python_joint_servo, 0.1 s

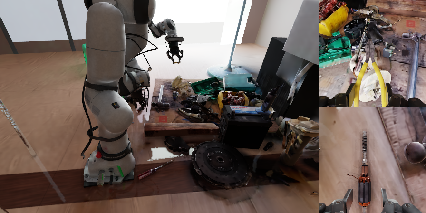R joints 27 10 39 -155 -50 170 54, 123 79 21, 11 15 -98, 85 -53 1, 48. L joints 3 6 28 -125 -41 101 139, 456 413 203, 1 -70 -71, -100 -2 0, 50. Camera 99 -827 642, 14 81 -56, 98 -17 0
right.servo_j([0.468, 0.178, 0.673, -2.712, -0.866, 2.964, 0.950])
right.gripper.move(0.048)
left.servo_j([0.052, 0.105, 0.490, -2.187, -0.713, 1.757, 2.420])
left.gripper.move(0.050)

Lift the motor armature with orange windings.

right.servo_j([0.520, 0.238, 0.611, -2.678, -0.955, 2.960, 1.022])
left.servo_j([0.052, 0.104, 0.490, -2.188, -0.713, 1.759, 2.420])
left.gripper.move(0.011)
